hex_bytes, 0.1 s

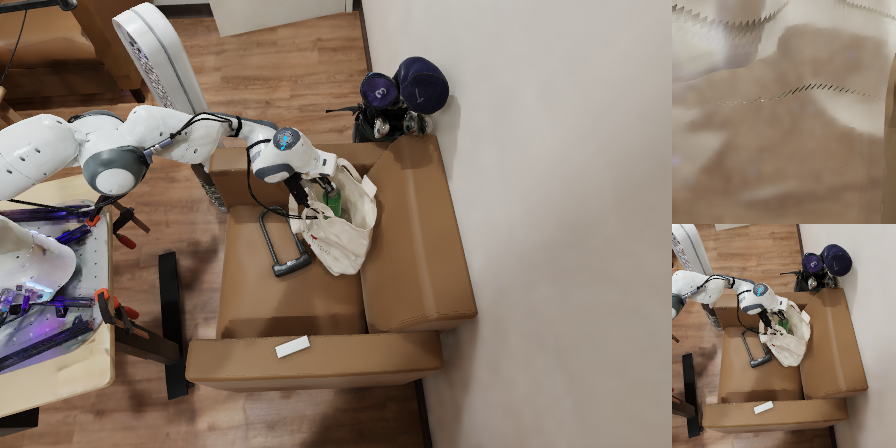R -25 1089 699, 30 94 17, -53 2 85, 48. Camera 1054, 0 89 45, 100 0 0

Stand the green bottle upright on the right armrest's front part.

7FF7FF825800800800722
